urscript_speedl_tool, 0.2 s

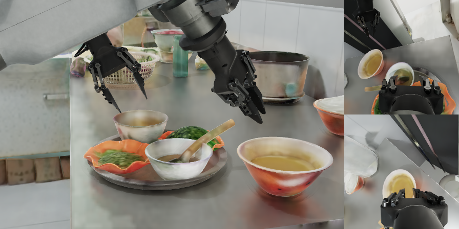R 153 220 701, 56 79 26, -37 51 -77, 23. L -83 242 852, 50 74 -45, -87 42 -27, 62. Camera 413, 0 30 95, 100 -1 0

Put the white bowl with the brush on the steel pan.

halt
